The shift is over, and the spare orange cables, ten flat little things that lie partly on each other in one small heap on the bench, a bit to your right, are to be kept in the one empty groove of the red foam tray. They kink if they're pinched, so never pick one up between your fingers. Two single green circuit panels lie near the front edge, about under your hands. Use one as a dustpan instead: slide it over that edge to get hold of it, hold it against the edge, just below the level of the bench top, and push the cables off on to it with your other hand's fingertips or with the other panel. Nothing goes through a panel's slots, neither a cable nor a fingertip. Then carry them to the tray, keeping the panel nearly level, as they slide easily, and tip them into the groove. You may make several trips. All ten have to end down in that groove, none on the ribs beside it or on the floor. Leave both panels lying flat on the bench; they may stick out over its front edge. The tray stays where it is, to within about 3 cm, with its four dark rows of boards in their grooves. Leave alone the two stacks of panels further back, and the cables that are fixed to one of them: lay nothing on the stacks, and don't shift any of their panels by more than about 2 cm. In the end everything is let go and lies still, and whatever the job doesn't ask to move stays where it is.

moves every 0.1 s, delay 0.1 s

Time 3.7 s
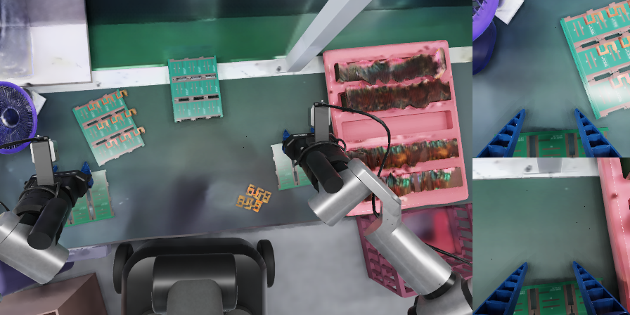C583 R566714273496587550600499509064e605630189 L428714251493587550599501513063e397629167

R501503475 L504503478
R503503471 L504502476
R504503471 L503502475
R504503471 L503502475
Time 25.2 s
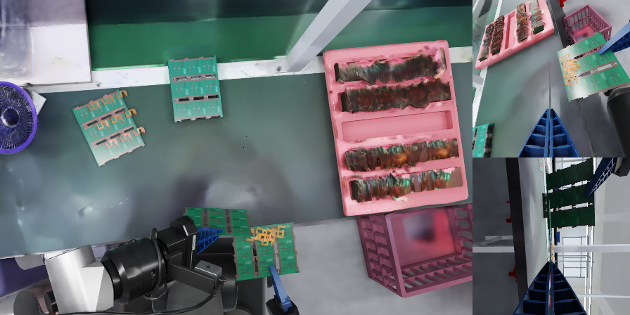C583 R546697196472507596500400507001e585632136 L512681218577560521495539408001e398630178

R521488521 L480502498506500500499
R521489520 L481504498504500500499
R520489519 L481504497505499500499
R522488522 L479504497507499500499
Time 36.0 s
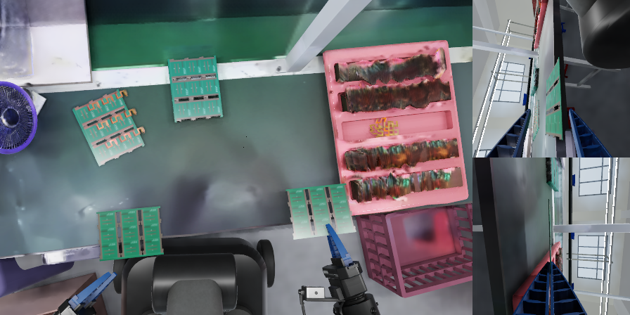C583 R575697216472521594498402522001e609619147 L453708191570518569502596473049e405630149

R492524496504500500499
R495524499504500500499
R495521499504500500499
R496515500
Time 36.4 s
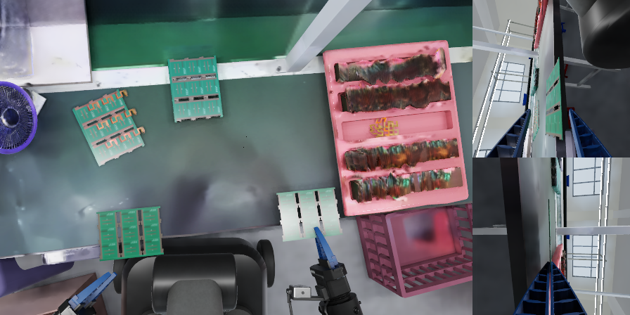C583 R573705214473516595499401517001e600630148 L453708191570518569502596473049e405630149

R497512500
R498511500502500500499
R497509500
R497507501501499500514
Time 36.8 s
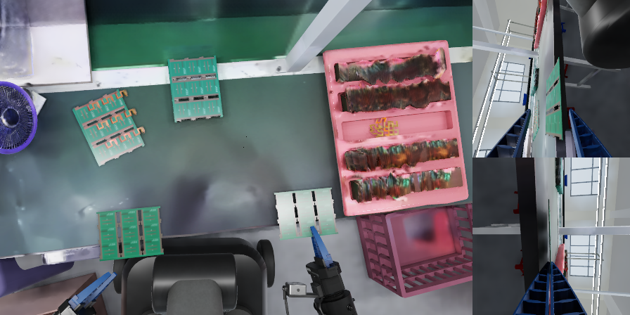C583 R572711214473514595498401514001e592636150 L453708191570518569502596473049e405630149

R498506500500499501511
R498506500500500500508
R498505500500500500513
R498505500501499500513
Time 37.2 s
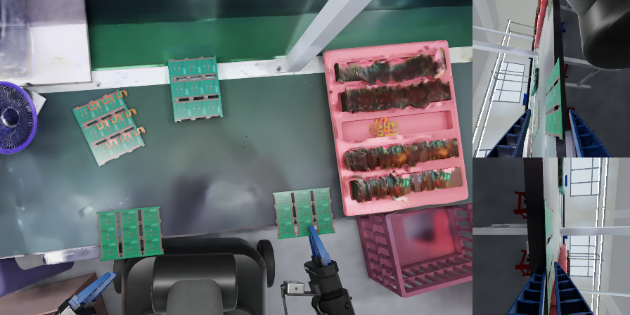C583 R572713214473514595498401514014e589639152 L453708191570518569502596473049e405630149

R499506499501499500508
R498505500
R498502501
R498500501
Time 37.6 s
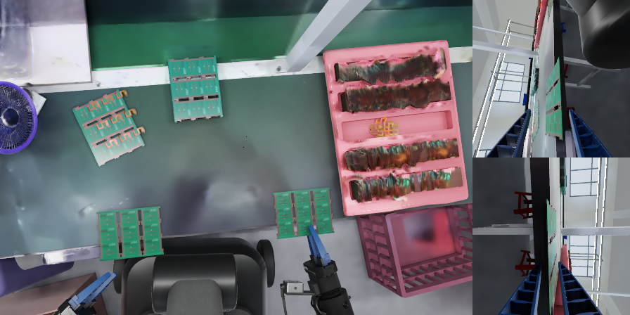C583 R572714214473514595498401514023e585642154 L453708191570518569502596473049e405630149

R498500500
hold
R498500500
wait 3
R501499494
R503498489
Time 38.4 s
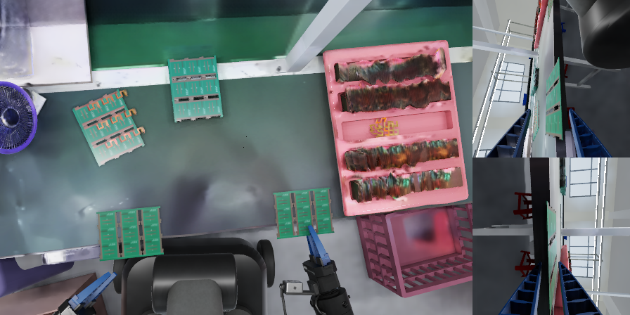C583 R572714214472513595498401513023e584642154 L453708191570518569502596473049e405630149

R505498482
R505498480
R503500485
R503496487499500500517
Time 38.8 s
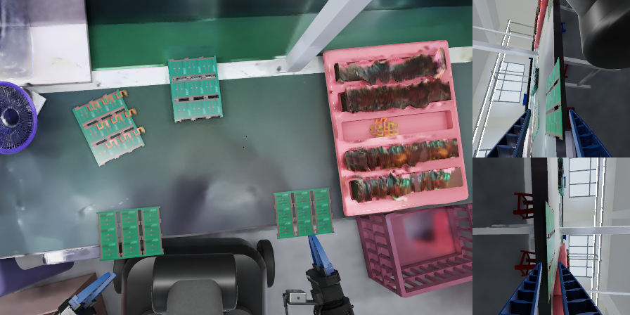C583 R574713207472513595499401513023e584641151 L453708191570518569502596473049e405630149

R504490485499500500517
R505489485499500500520
R504490488500500500511
R502495494500500500506
